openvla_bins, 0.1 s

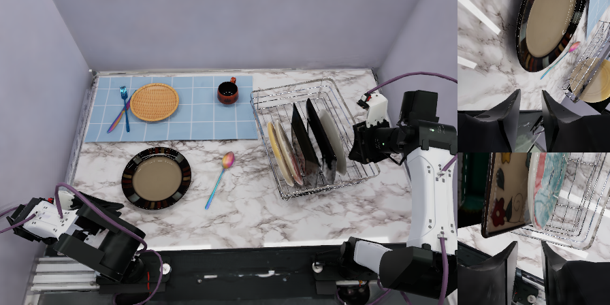R 334 -3 830, -34 -6 94, 90 -33 30, 27. L -319 159 892, 37 -21 90, 32 -88 -34, 26. Camera 953, 1 -50 -86

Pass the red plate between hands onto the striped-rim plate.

125 127 138 128 128 128 78 128 128 128 128 128 128 78
